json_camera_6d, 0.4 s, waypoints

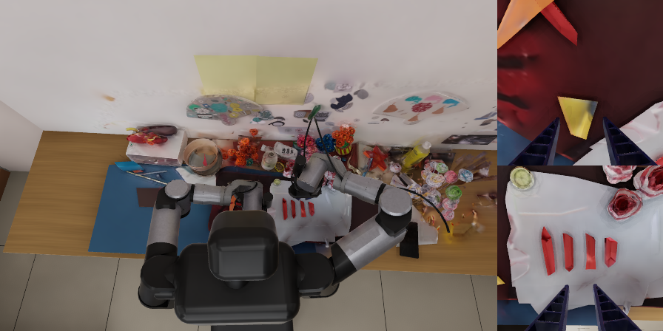R 223 137 1198, 2 35 94, 100 -4 -1, 28. L 25 228 1278, 1 36 93, 78 -59 22, 48. Camera 1308, -2 -35 -94
{"right": {"position": [0.223, 0.137, 1.198], "rotation": [-0.034, -0.935, 0.353, 0.999, -0.039, -0.006], "gripper": 0.028}, "left": {"position": [0.025, 0.228, 1.278], "rotation": [-0.627, -0.726, 0.283, 0.779, -0.587, 0.221], "gripper": 0.048}}

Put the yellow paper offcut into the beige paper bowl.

{"right": {"position": [0.223, 0.137, 1.198], "rotation": [-0.034, -0.935, 0.354, 0.999, -0.039, -0.006], "gripper": 0.027}, "left": {"position": [0.026, 0.234, 1.278], "rotation": [-0.627, -0.725, 0.285, 0.779, -0.586, 0.222], "gripper": 0.048}}
